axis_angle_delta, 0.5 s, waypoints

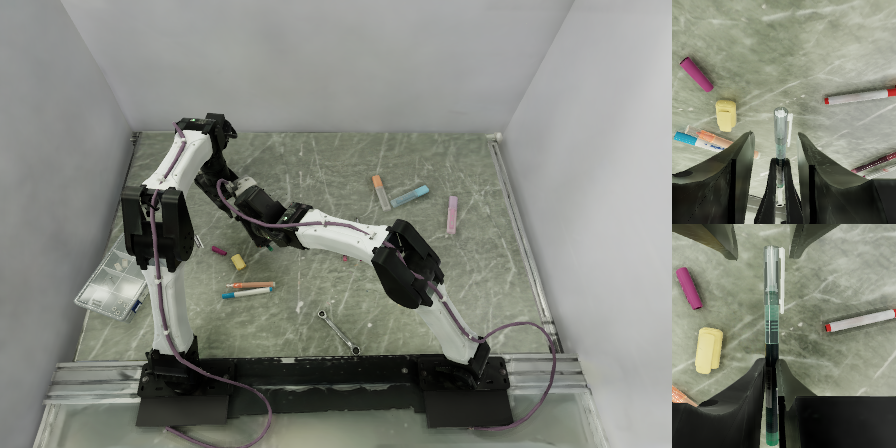R 333 171 87, 53 46 -71, 66 -75 0, 9. L 394 231 105, 2 0 -100, 67 -74 2, 32. Camera -179 18 968, 52 -4 -85, -3 -100 3

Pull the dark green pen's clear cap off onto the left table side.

right rotation: 0.79 0.62 -0.02 0.1; gripper: 0.0
left position: -1.0 -1.4 -2.8; rotation: 0.04 0.86 -0.50 2.0; gripper: 3.3
